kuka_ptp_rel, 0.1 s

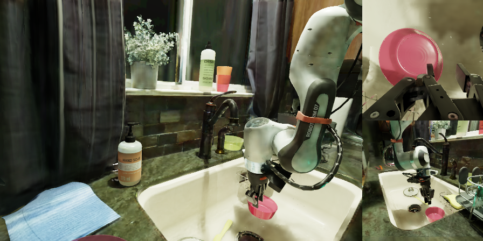R joints 15 31 -15 -138 -44 166 36, 458 -15 -131, 3 -29 -96, -15 94 -30, 36. Camera 126 600 296, 81 -55 -19, -55 -83 6

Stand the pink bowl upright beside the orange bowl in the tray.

PTP_REL {A1 0.22, A2 0.69, A3 -0.29, A4 0.28, A5 0.06, A6 0.46, A7 0.09}
GRIP(35.8)
